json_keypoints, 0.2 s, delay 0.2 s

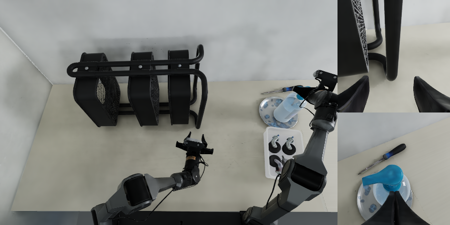R 469 -547 286, 59 -31 -75, -45 -89 2, 0. L 350 -85 115, 91 -19 -36, -21 -98 -2, 55. Camera 12 4 1034, 45 4 -89, 1 -100 -4
{"right": {"points": [398.9, -509.7, 376.4, 473.6, -537.9, 286.3, 464.6, -555.7, 286.6]}, "left": {"points": [240.6, -62.7, 158.2, 342.2, -121.9, 114.0, 357.9, -49.0, 115.3]}}

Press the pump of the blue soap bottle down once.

{"right": {"points": [404.8, -510.1, 385.1, 483.1, -539.1, 298.3, 474.1, -557.0, 298.5]}, "left": {"points": [240.6, -62.6, 158.3, 342.2, -122.0, 114.0, 357.9, -48.6, 115.3]}}
